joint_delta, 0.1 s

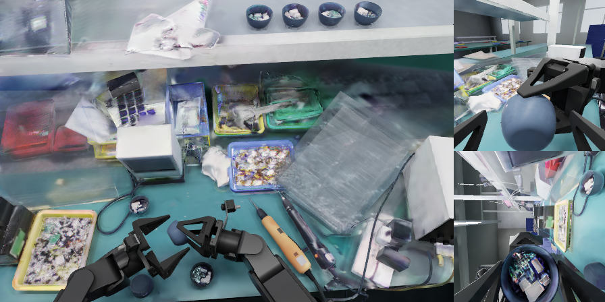R joints -9 0 29 -64 -95 18 43, 384 99 175, 34 94 0, -1 0 -100, 61. L joints 5 -28 -25 75 10 -42 28, 374 118 181, 50 -87 0, -87 -50 -1, 91. Camera 111 13 940, 54 -4 -84, -7 -100 0

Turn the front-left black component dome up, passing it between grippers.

R498501502500502502498486 L500502500498500499496501
